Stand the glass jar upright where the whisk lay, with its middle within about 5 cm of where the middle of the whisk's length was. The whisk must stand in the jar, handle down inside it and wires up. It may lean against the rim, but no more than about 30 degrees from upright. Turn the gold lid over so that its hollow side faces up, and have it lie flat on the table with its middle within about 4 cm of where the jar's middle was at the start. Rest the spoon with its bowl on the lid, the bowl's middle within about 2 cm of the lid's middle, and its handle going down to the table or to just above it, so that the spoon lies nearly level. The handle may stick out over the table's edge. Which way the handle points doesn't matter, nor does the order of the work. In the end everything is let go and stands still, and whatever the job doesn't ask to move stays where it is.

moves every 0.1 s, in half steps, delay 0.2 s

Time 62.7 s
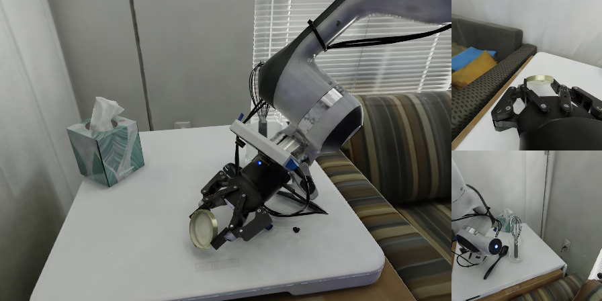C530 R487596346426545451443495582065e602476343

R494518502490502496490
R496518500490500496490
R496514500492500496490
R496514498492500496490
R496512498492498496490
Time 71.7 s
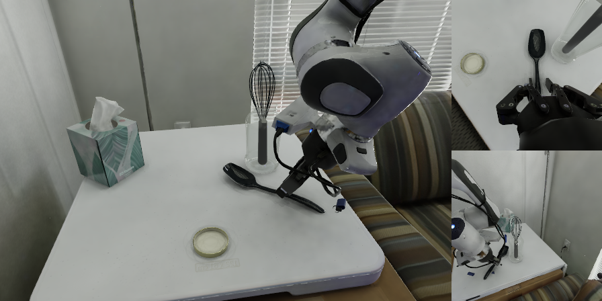C530 R530602384459587527555500584040e589457324

R488514507
R488510507
R490510506
R490510506502498504460
R490510504502498504460
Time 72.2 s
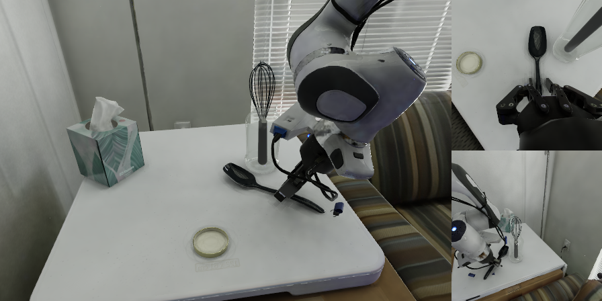C530 R529604385460588527555500584040e588459325

R492510504502498502463
R496506502500500500473
R498504502500500500482
R498502500500500500485
R498502500500500500485
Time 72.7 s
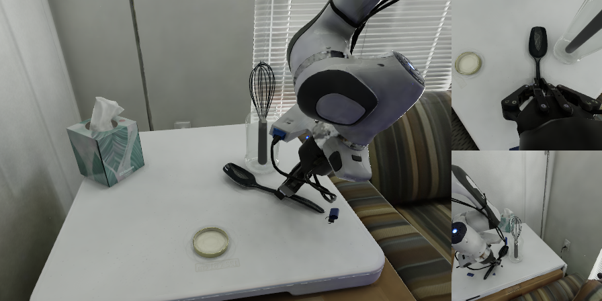C530 R528605385458587527554500584015e587460324

R498502500500500500485
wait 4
R500492500
R502482498
R508460494
R512436491
R517422489
R523414483
R527428481
R529448481
R529464481
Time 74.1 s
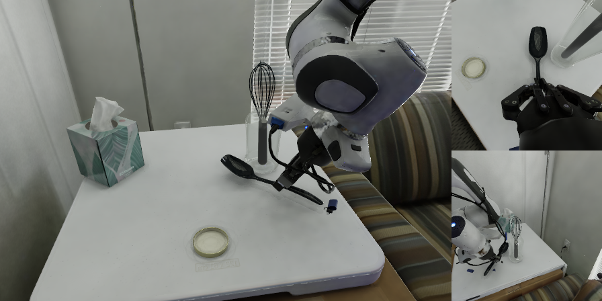C530 R527598386458586528555499584015e589457323

R527476481
R525478481
R523478483
R521478485
R517482489
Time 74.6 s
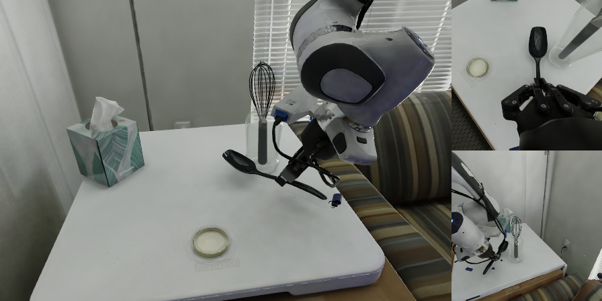C530 R529595385458586528554499584015e591453323

R510490490
R504498494
R500504496
R498508500
R498506502
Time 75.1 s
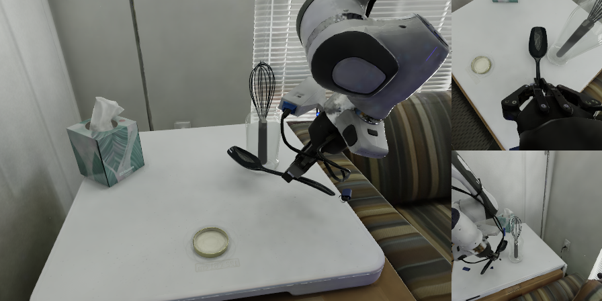C530 R531592384458587527554500584015e593450322

R496506504
R496506504
R496506504
R496506504
R496506504
R496506504
R496504506
R496504506
R496502506
R498500504
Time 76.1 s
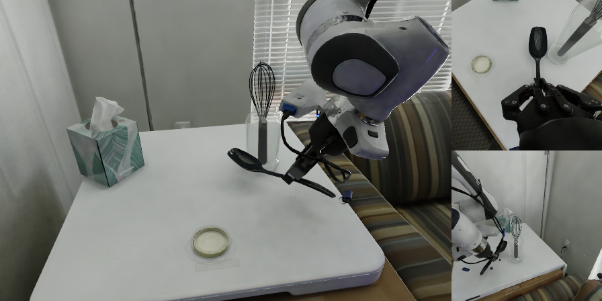C530 R531593383458587527554500584015e593450322

hold
hold
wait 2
R496500490500492500490
R491500480500486502490
R484500463500476502490
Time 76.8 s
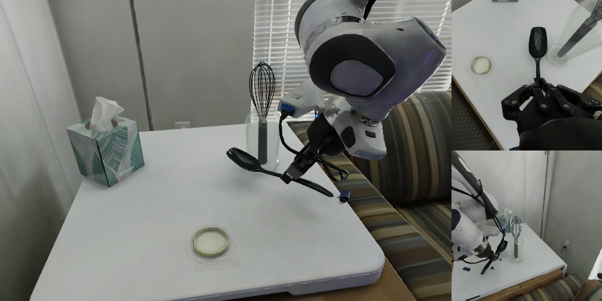C530 R531593384458587527554500584015e593450323

R478500449500470504490
R475500437498460506490
R473498429498454508490
R472496423498450510490
R472494419498448510490
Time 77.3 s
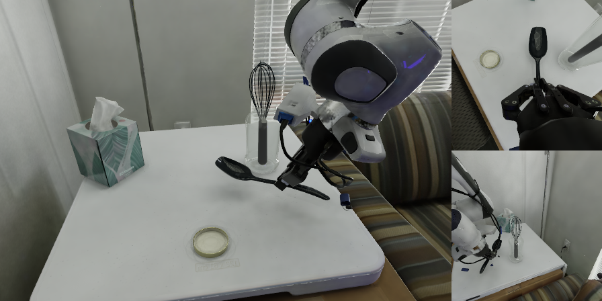C530 R526594378455587521539498592015e593450323

R472492415498446510490
R470492412498446510490
R472492415496450510490
R476492417496454508490
R489492439496468506490e508482490
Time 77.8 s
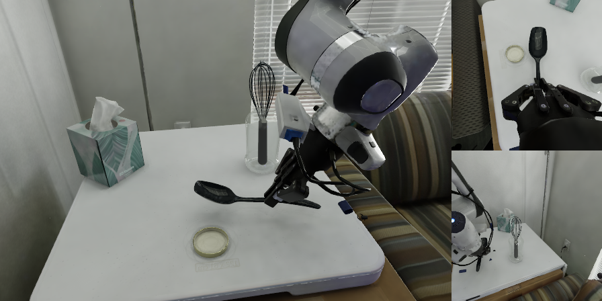C530 R519594366448585505506498600015e597450326

R496506454496478506490
R502516466496486506490
R503524470496486504490
R505524476498488504490
R505524484498490504490
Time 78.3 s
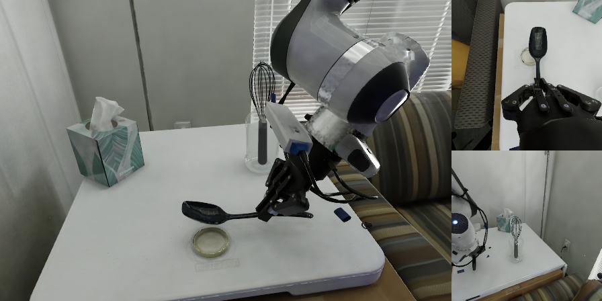C530 R515596358446584495489499599015e597450326

R502520490500492504490
R498518494500494504490
R496516498500494504490
R494514498500496504490
R494514498502496506490
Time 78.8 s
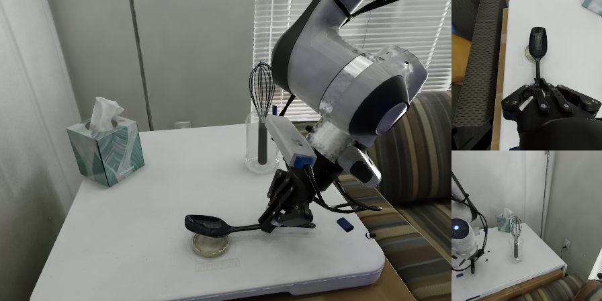C530 R516600355447584492487501599015e596453327

R496514498502496506490
R496510498502496504490
R496506498
R494500498
R496500498
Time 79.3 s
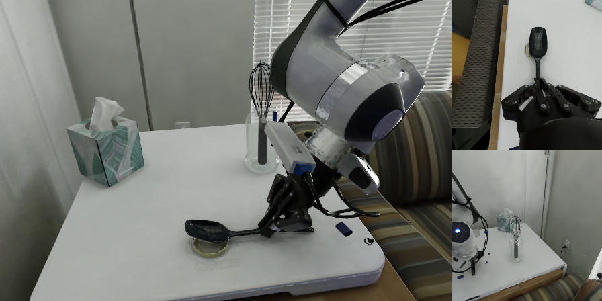C530 R516603355446584492486500599015e595455328

R496500498
hold
hold
hold
hold
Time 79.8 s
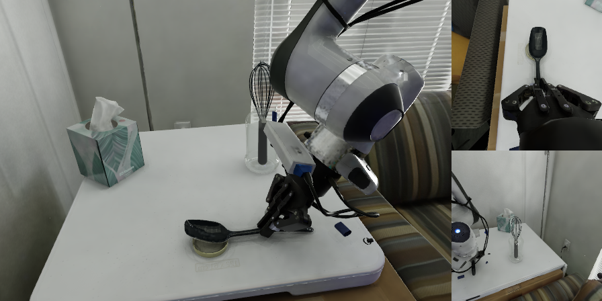C530 R516603355446584492485500599015e595455328

hold
hold
hold
R500500500500500500525
R502500500500500500525
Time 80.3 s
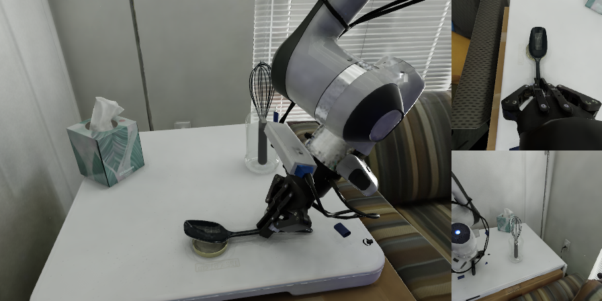C530 R515603355445583492485500599015e595455328

R502500500500500500525
R502500500500500500516
R502500498498500500508
hold
hold
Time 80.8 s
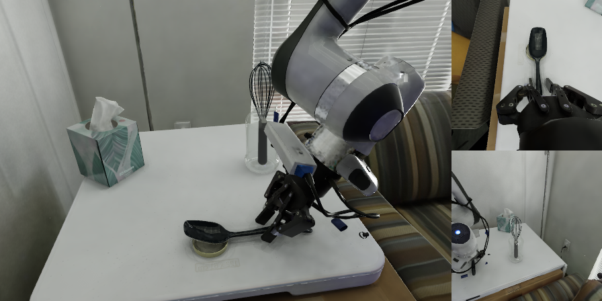C530 R515603355445583492485500599040e595455328

hold
hold
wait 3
R502476498
R502452498
R502410498
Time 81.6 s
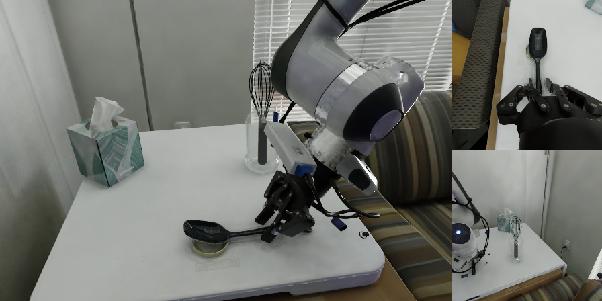C530 R515603355445583491484500599040e595454328

R504374494
R508366490
R513372487
R517412483
R519448481
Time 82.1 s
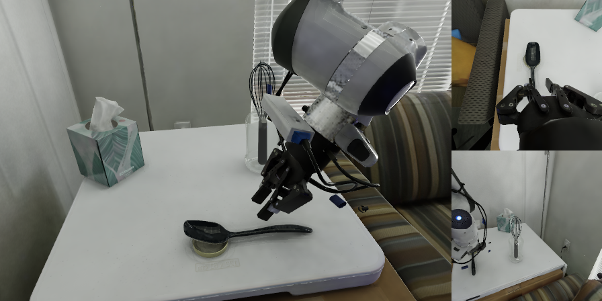C530 R513589357445583491485500599040e598446323

R517478483
R513492485
R509494488
R506492492
R504490494
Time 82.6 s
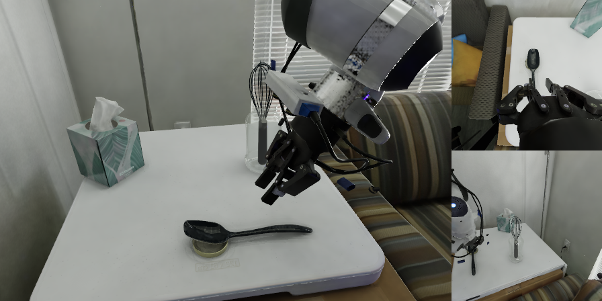C530 R515582356445583491485500599040e601439318

R502490496
R500492498
R500494498
hold
hold
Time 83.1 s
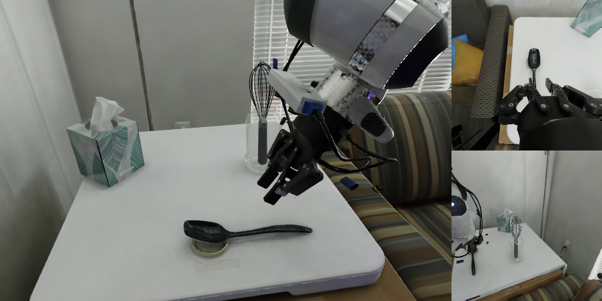C530 R516581355445583491485500599040e602438318

hold
hold
hold
hold
hold
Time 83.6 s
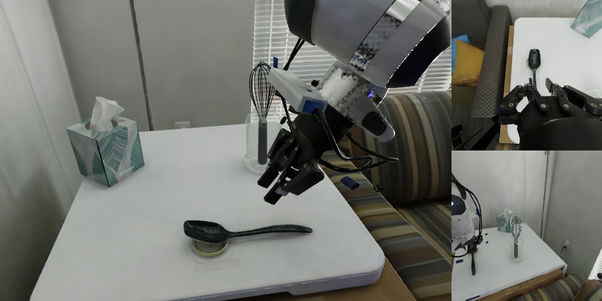C530 R516580355445583491484500599040e602438317

hold
hold
hold
hold
hold
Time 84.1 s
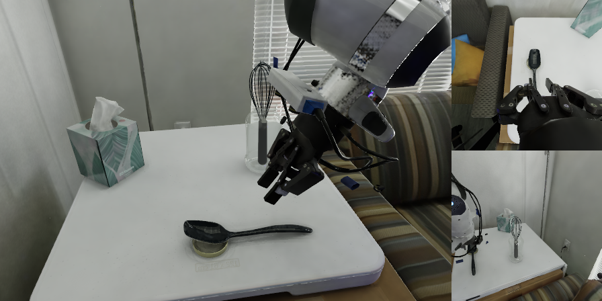C530 R516580355445583491484500599040e602438317

hold
hold
hold
hold
hold
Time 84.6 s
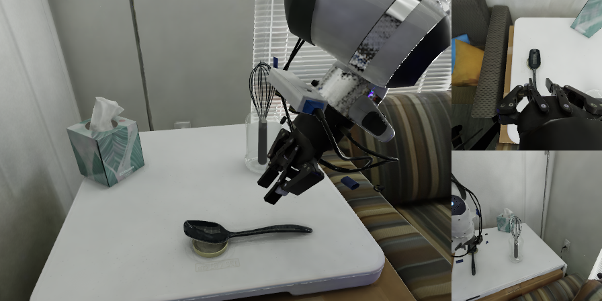C530 R516580355445583491484500599040e602438317

done
